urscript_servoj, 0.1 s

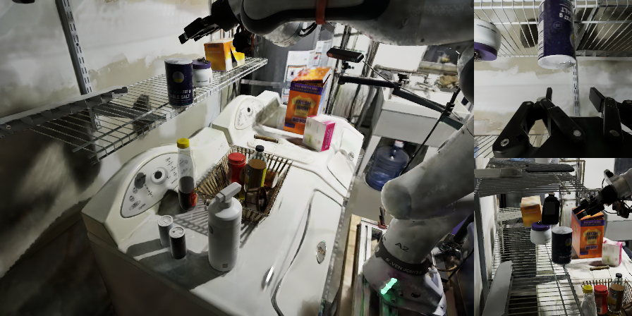R joints -54 -15 49 -107 29 157 -20, 702 -6 518, 86 0 -50, -1 100 0, 61. Camera 246 650 627, 34 -77 -54, -90 -43 5
servoj([-0.9467, -0.2550, 0.8525, -1.8714, 0.5086, 2.7341, -0.3554])
rq_move(72)

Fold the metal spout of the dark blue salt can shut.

servoj([-0.9285, -0.2708, 0.8242, -1.8806, 0.5391, 2.7239, -0.3834])
rq_move(1)
